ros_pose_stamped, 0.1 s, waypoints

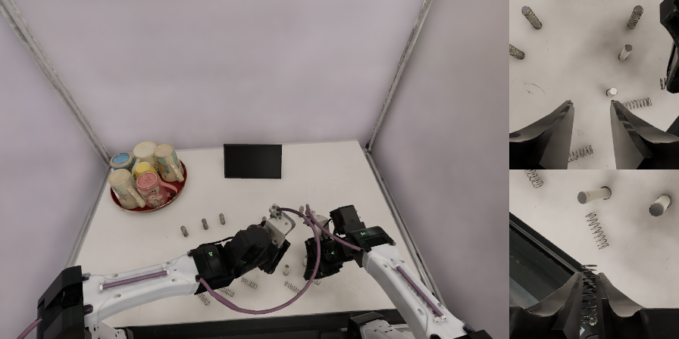R 163 -190 103, 18 56 -81, 39 -80 -46, 14. L 213 -100 162, 54 -63 -56, -76 -65 0, 36. Camera -105 -46 859, 66 -1 -75, -5 -100 -3
right_pose: {position: {x: 0.1633, y: -0.1897, z: 0.1026}, orientation: {x: -0.937, y: -0.164, z: -0.143, w: 0.273}}
right_gripper: {position: 0.0140}
left_pose: {position: {x: 0.2125, y: -0.1001, z: 0.1620}, orientation: {x: 0.802, y: -0.371, z: 0.426, w: 0.195}}
left_gripper: {position: 0.0363}

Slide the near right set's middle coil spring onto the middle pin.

right_pose: {position: {x: 0.1751, y: -0.1894, z: 0.1265}, orientation: {x: -0.973, y: 0.013, z: -0.042, w: 0.228}}
right_gripper: {position: 0.0000}
left_pose: {position: {x: 0.2125, y: -0.1003, z: 0.1617}, orientation: {x: 0.804, y: -0.368, z: 0.425, w: 0.194}}
left_gripper: {position: 0.0365}
